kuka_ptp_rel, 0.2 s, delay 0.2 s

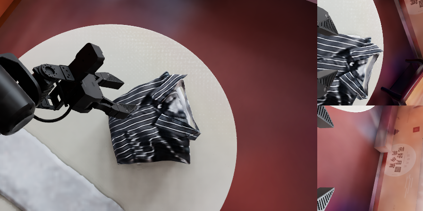R joints 5 -14 -21 -139 12 74 48, 478 -340 176, 77 21 -60, 26 -97 -1, 108. L joints -25 55 -11 -120 47 76 -26, 486 223 182, 42 -46 -78, -68 -73 6, 68. Camera 200 32 957, 35 12 -93, 33 -94 0

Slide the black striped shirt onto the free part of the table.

L: PTP_REL {A1 -14.92, A2 -3.62, A3 -16.64, A4 11.56, A5 -9.26, A6 -2.80, A7 -14.98}
L: GRIP(49.6)
